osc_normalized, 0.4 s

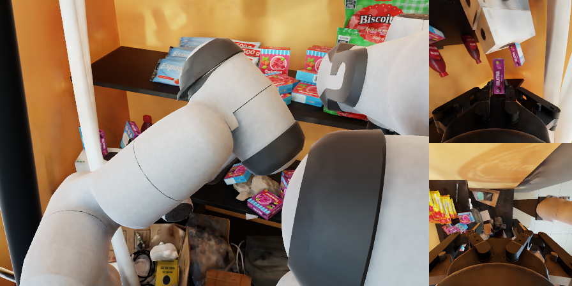R 332 -215 771, 0 0 -100, -100 0 0, 85. L 505 422 621, 68 73 0, -68 64 35, 24. Camera -328 -134 1264, 78 29 -55, 35 -94 0

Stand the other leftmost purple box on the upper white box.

[0.000, 0.000, 0.000, 0.000, 0.000, 0.000, -1.00, 0.063, 0.153, 0.011, -0.181, -0.242, 0.147, 0.43]
